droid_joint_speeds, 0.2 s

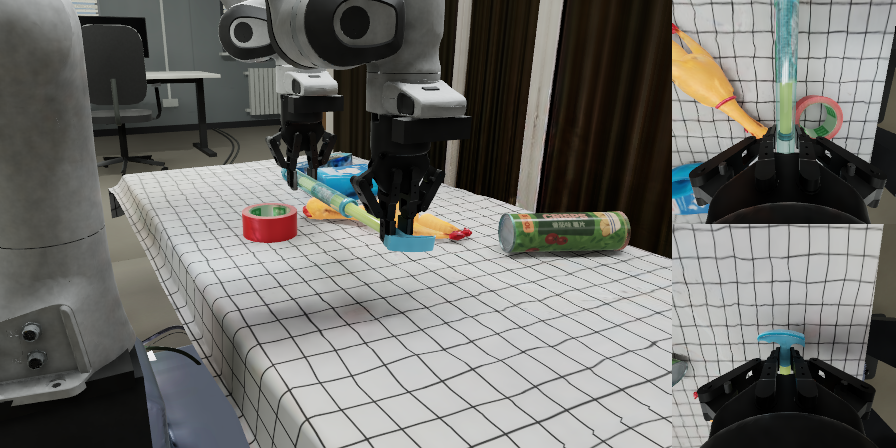R joints -1 -2 -5 -156 -1 154 42, 402 -293 107, 0 0 -100, -100 4 0, 15. L joints -8 7 -18 -144 4 150 17, 413 38 104, -1 0 -100, -100 3 1, 26. Camera 25 -843 337, 44 84 -32, 89 -46 1

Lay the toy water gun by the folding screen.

[0.06, 0.08, 0.06, 0.11, 0.01, -0.03, -0.04, 1.00, 0.13, -0.17, 0.09, -0.21, -0.14, 0.04, 0.19, 1.00]
